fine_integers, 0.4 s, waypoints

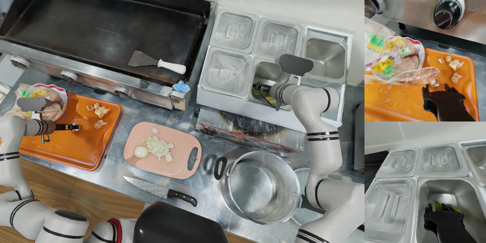R 622 -149 229, 56 19 -80, 14 -98 -14, 40. L 271 586 71, 32 10 -94, 30 -95 0, 58. Camera 146 20 901, 34 11 -93, 31 -95 0
62161,-14869,22890,-28278,-1338,-8966,4045,27131,58627,7071,-30080,-4601,-5260,5845

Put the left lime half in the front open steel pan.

62146,-14849,22891,-28246,-1230,-8926,4162,27798,58830,5102,-30099,-4595,-5266,5832
